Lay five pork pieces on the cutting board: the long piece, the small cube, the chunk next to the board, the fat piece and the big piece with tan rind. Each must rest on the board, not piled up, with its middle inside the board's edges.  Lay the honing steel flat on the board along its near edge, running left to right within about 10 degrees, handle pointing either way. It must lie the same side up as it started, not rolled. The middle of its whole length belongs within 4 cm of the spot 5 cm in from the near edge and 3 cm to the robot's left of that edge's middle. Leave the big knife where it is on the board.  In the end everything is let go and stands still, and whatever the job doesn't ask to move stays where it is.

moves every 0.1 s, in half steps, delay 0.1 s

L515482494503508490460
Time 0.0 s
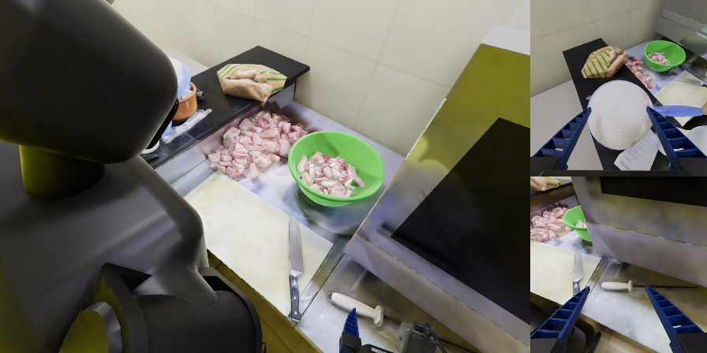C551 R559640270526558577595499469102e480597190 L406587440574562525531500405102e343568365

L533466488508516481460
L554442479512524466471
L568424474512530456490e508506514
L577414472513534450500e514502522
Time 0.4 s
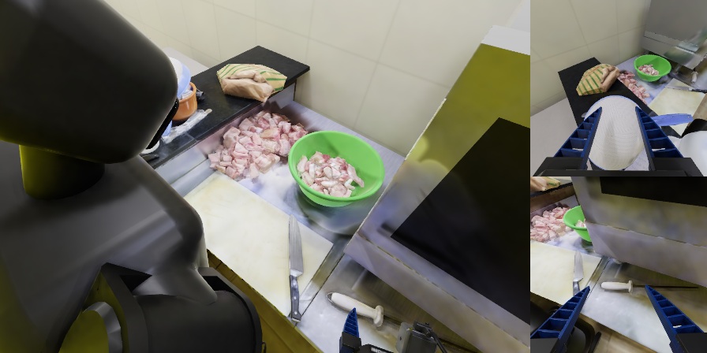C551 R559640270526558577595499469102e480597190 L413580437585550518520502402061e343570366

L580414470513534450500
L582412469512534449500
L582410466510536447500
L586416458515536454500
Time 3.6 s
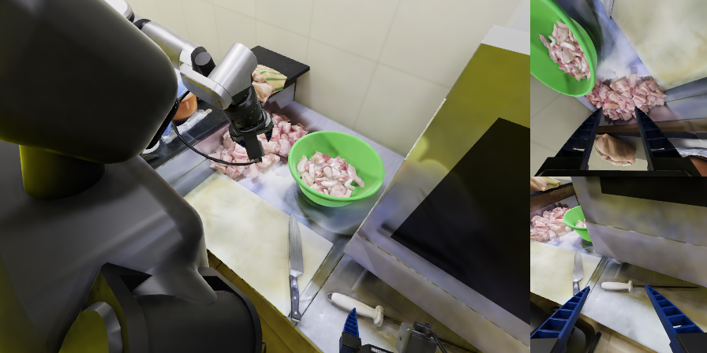C551 R559640270526558577595499469102e480597190 L494632389518593532406526478059e423556392

L482630543502490526500
L484624539501492522500e545550484
L486618538501494514500e537548482
L490588533500498507500
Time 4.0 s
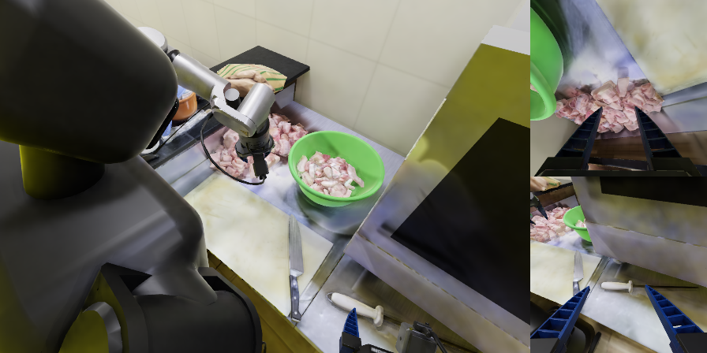C551 R559640270526558577595499469102e480597190 L491660399498594534404508472059e434569389

L490566523
L496532511
L497512502
hold
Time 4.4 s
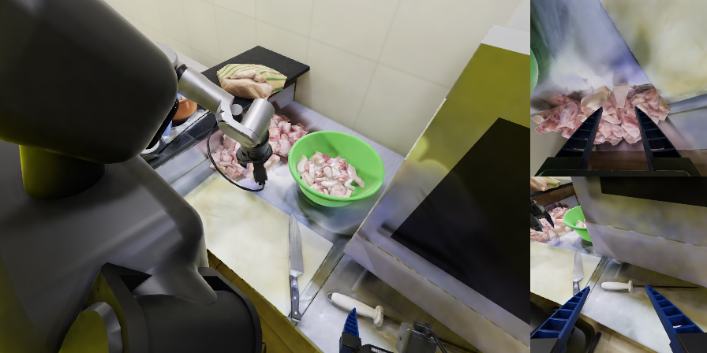C551 R559640270526558577595499469102e480597190 L490671403496594534404506471059e436575388

hold
hold
L499518506501504502500
L498536511501508504500
L494548515499508506500
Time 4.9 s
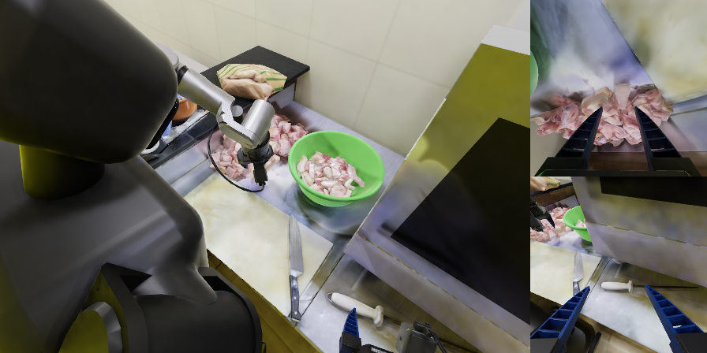C551 R559640270526558577595499469102e480597190 L491673404496594534404506474059e436576388

L492552519500506503500
L480554520
L475558524500498507500
L475556524500498507500
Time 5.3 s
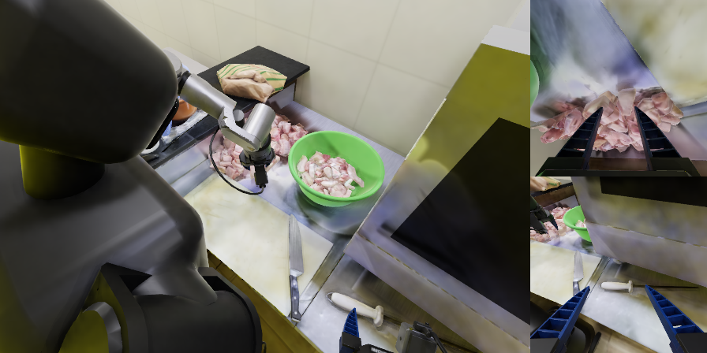C551 R559640270526558577595499469102e480597190 L493676404498594534403506478058e437579387

L475556524499498506500
L475556524
L475556524
L476556521502496506500
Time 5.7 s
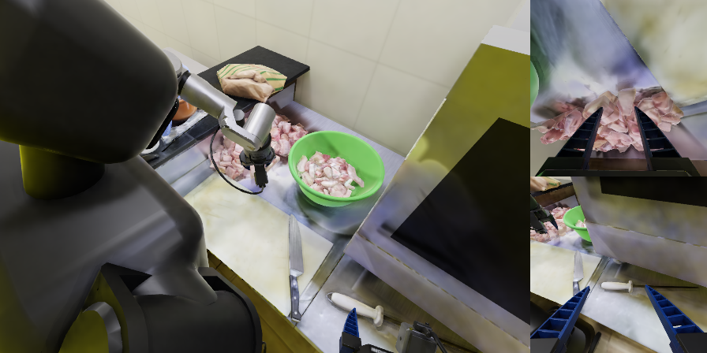C551 R559640270526558577595499469102e480597190 L493676404498594533402506479058e437579387

L476556521502496506500
L475556524
L475556524
L475556524
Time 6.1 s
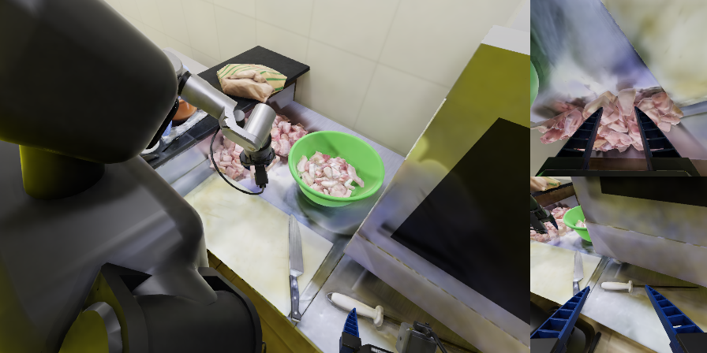C551 R559640270526558577595499469102e480597190 L493676404498594534403506478058e437579387

L474556522
L474556522
L474556522
L475556524
L500500500500500500500
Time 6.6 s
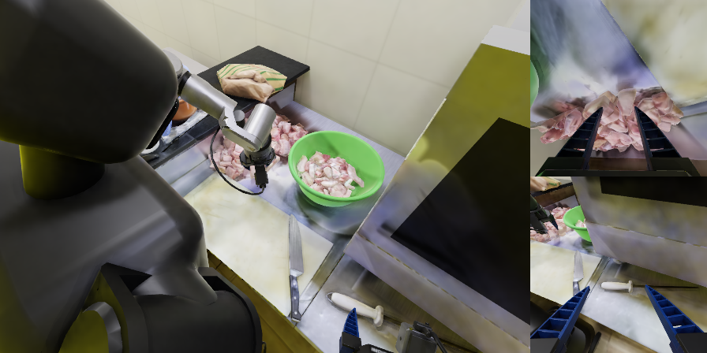C551 R559640270526558577595499469102e480597190 L493676404498594534403506478058e437579387

hold
L497500500
L494502499
L494504499
L496504501
L494504502
L490494487500498503492
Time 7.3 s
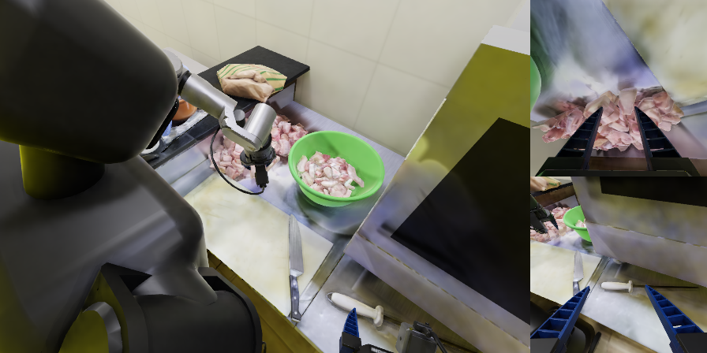C551 R559640270526558577595499469102e480597190 L493676404499594534403506478058e437579387

L485486474500498503492
L482492463498500504495
L484500465501500504500
L490502477
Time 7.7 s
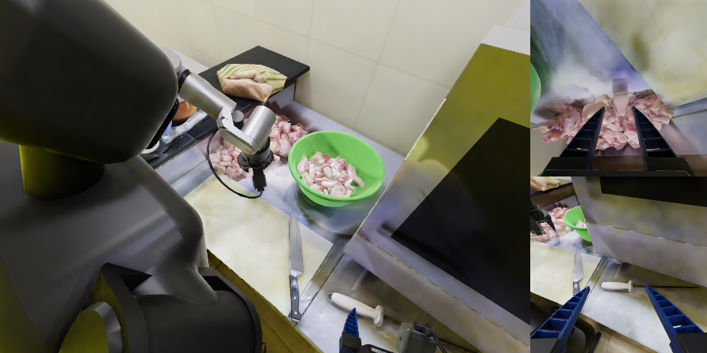C551 R559640270526558577595499469102e480597190 L491674400497594534403504478051e437577387

L498500491
hold
hold
L503520510
L503544518500498500500
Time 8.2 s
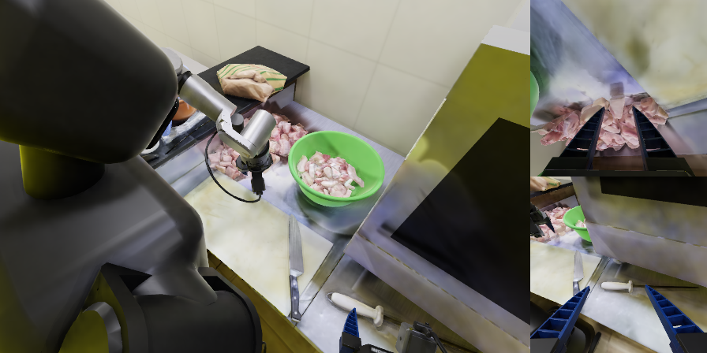C551 R559640270526558577595499469102e480597190 L490675397495594534403503477051e438577387

L496550515
L495542514
L498522507
L497508502
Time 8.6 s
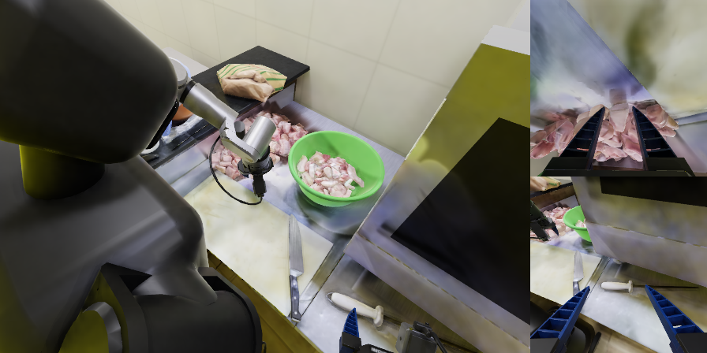C551 R559640270526558577595499469102e480597190 L490683400495594534403503477051e439583385

hold
hold
L499502498500500500460
L499502498500500500460
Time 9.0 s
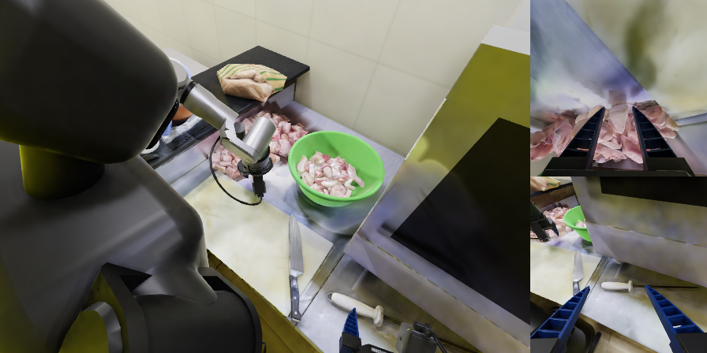C551 R559640270526558577595499469102e480597190 L490684400495594534403503477043e439583385

L499502498500500500465
L499502498500500500468
L499502498500500500468
L499500498500500500469
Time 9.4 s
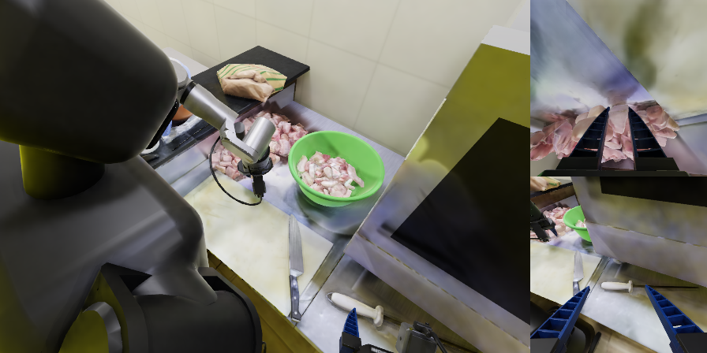C551 R559640270526558577595499469102e480597190 L490684400495594534403503477032e439583385

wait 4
L501478492
L502458483
L512434459500514497490
L512426436500528497490
L513446420502548496490
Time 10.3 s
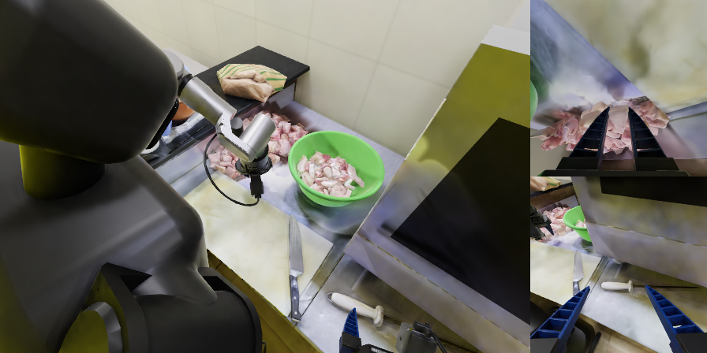C551 R559640270526558577595499469102e480597190 L489676393497594534401503483032e438578387

L512468419504560495490
L504488419500566497490
L506494428500566497490
L506496431502564496490
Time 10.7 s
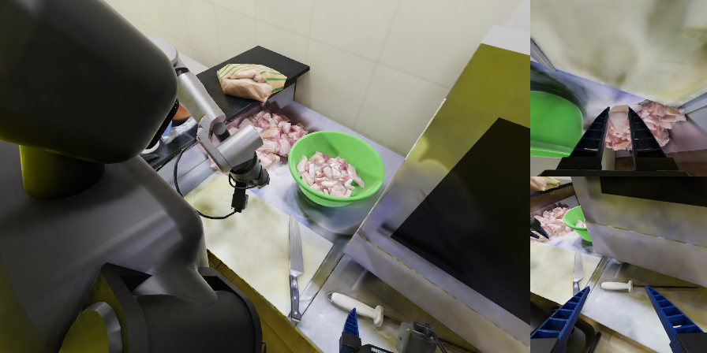C551 R559640270526558577595499469102e480597190 L491671375513594531404505526032e437572388

L506496428502564496490
L503498428502564496490
L504498429502564496490e489520506
L506498428502562496490e488526507
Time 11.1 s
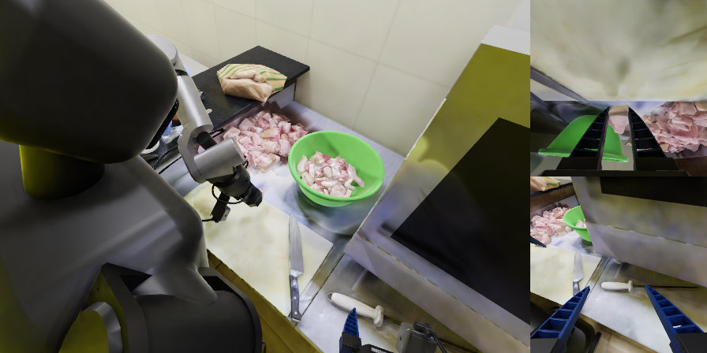C551 R559640270526558577595499469102e480597190 L492671360529593522427506569032e436571388

L505500424499560496490
L505500424500562497490
L505504426500562497490
L506522435500542497490e508548491
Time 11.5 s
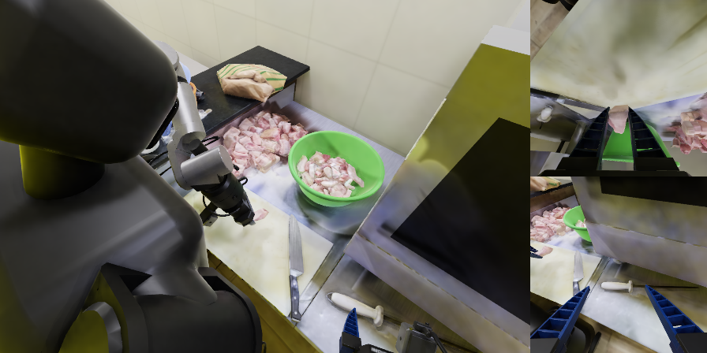C551 R559640270526558577595499469102e480597190 L492672343537593506466507594032e436575388

L505542444502520499490e511576484
L501546462499506498490
L505538486
L502522503
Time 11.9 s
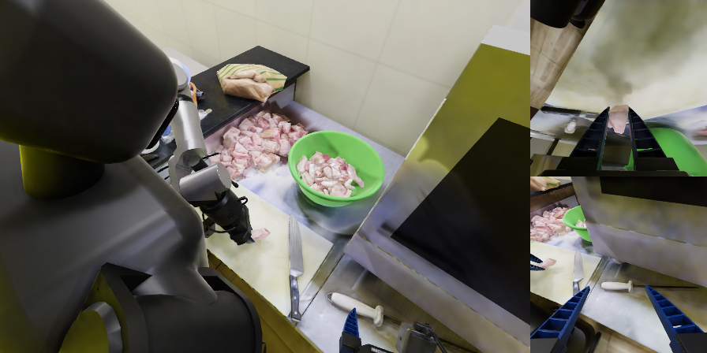C551 R559640270526558577595499469102e480597190 L492679333538592501480508598032e438585386

L504506502e496514498
L504500502
L504500502
L504500502
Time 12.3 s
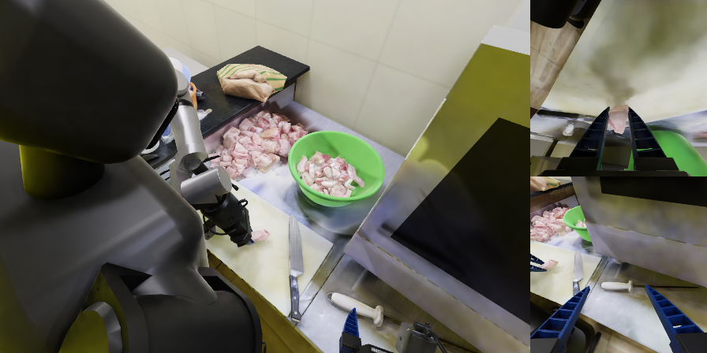C551 R559640270526558577595499469102e480597190 L492681333538592501480507598032e437588385

L504500502
L504500502
L504500502
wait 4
L500500500500500500534
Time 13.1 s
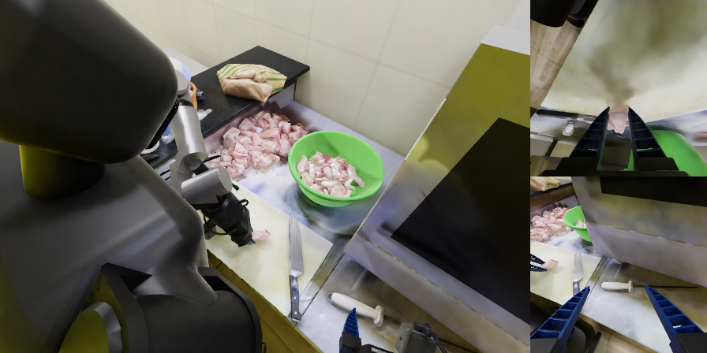C551 R559640270526558577595499469102e480597190 L493681333539592501480507598032e437588385

L500500500500500500534
L500500500500500500527
L499498498500500500508
hold
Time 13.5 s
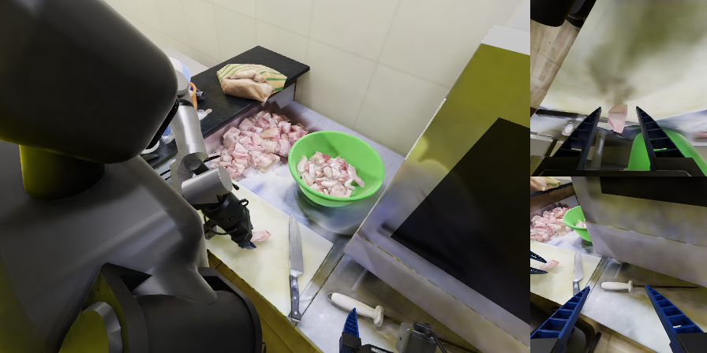C551 R559640270526558577595499469102e480597190 L493681334539592501480507598065e437588385

hold
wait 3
L500478503501498502500
L500456503501494502500
L494438532508480504500
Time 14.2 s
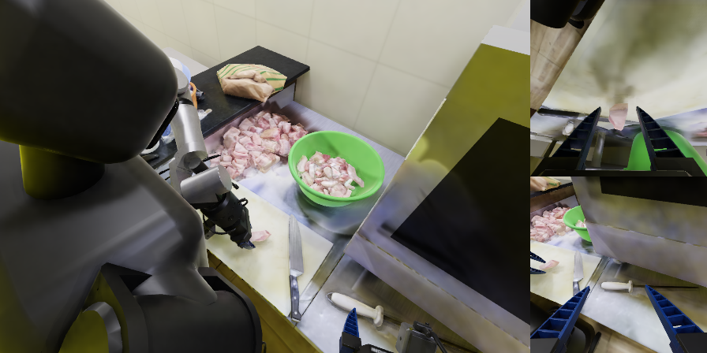C551 R559640270526558577595499469102e480597190 L492680333538593501479507598065e438587385

L483434558513466508500
L477456582514456509500e498464507
L469484598517450512500
L464496609518446514500
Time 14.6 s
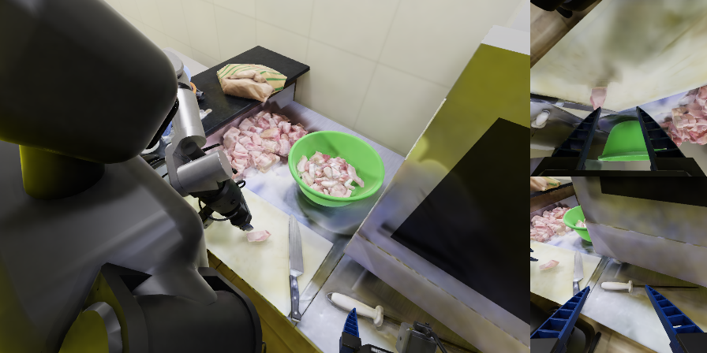C551 R559640270526558577595499469102e480597190 L487668347528594519453496588065e438578386

L466496608516446515500
L464496609516446515500e503468500
L464494609518444514500e508466497
L464492612519446516500
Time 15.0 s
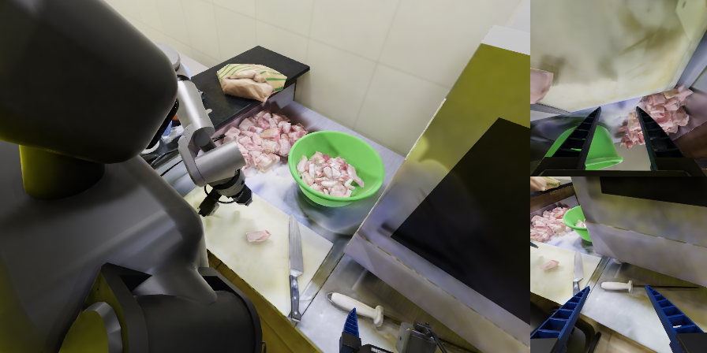C551 R559640270526558577595499469102e480597190 L479668368506593537424480562065e437575387

L462496609519446516500
L466514601522452506500
L468532591523460498500e506508495
L474542562518476494500e510508493
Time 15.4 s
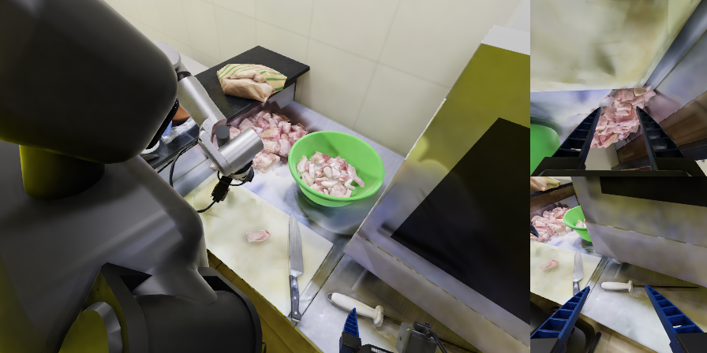C551 R559640270526558577595499469102e480597190 L472669390485586549409469527065e438574387

L487536542517490490500
L495522516511498494500
L492510503
hold
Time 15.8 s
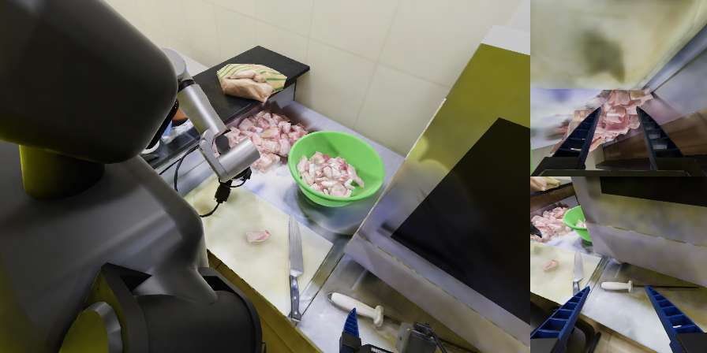C551 R559640270526558577595499469102e480597190 L470675397485582555406471517065e439577386

hold
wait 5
L497516512
L495534524
L490544530
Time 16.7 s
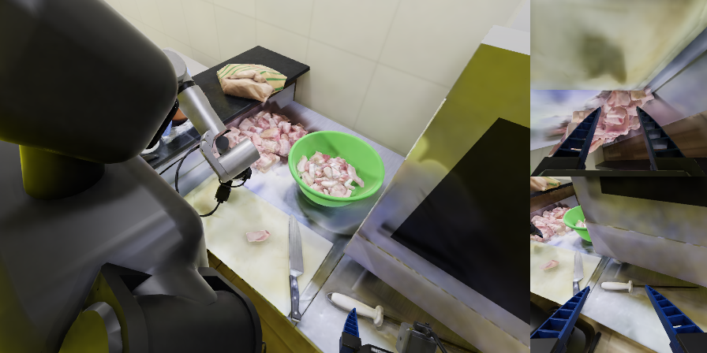C551 R559640270526558577595499469102e480597190 L469677399485582556406471516065e439578386

L490546530
L492538523
L494530515e481534504
L498516507e484524505
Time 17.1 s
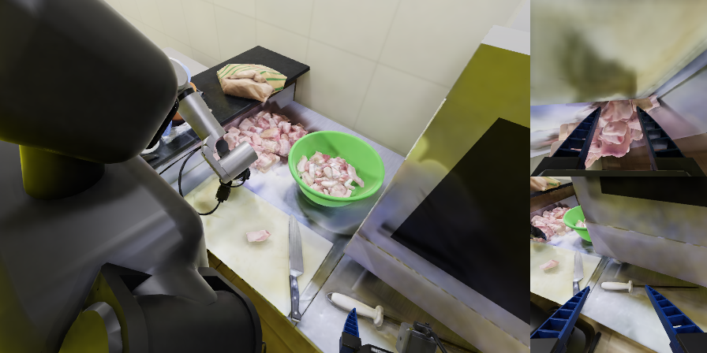C551 R559640270526558577595499469102e480597190 L468685405485581556406471517065e437583387

L497506500
L496502501
L496502501
L496502501
L496502501
L496502501
L496502501
L496502501
L496502501
L496502501
L496502501
L494502499
L496502501498498501460
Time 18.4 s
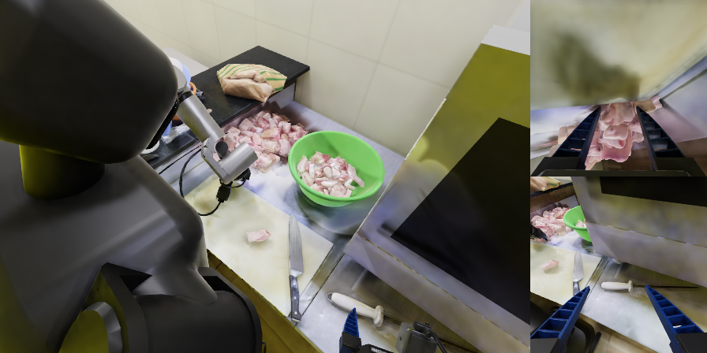C551 R559640270526558577595499469102e480597190 L468686405485582556406471517065e435585387

L496502501498498501460
L494500502500498500460
L494500502500498500460
L494500502501500502460
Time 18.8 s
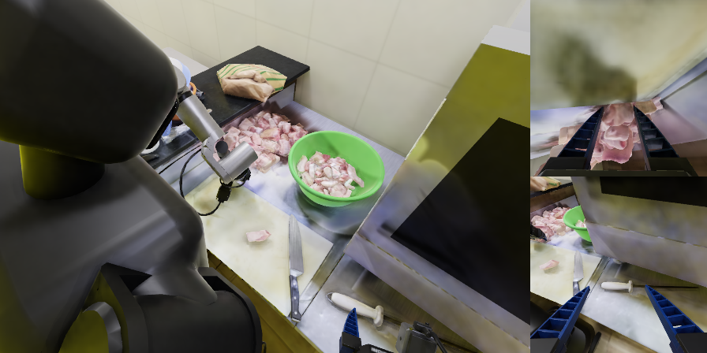C551 R559640270526558577595499469102e480597190 L468687405485582555406472517054e435585387

L494500502
L494500502
L494500502
L494500502
L500480490
L506460478
L521444454499502498490
L528440437499506498490
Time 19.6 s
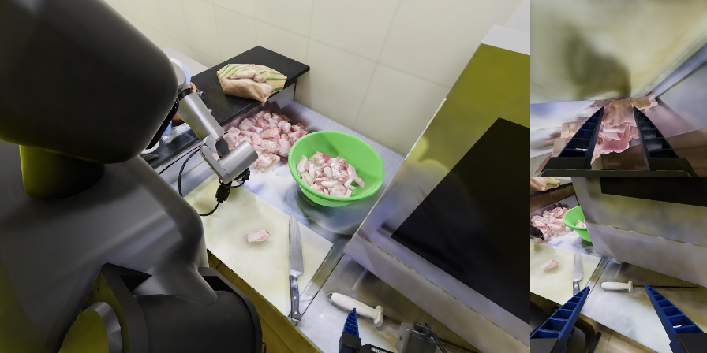C551 R559640270526558577595499469102e480597190 L468683403484581556406470516053e436584387

L532454409492530499490
L532470389487550500490
L524484395488560501490e525464486
L525492406487564500490e520466487
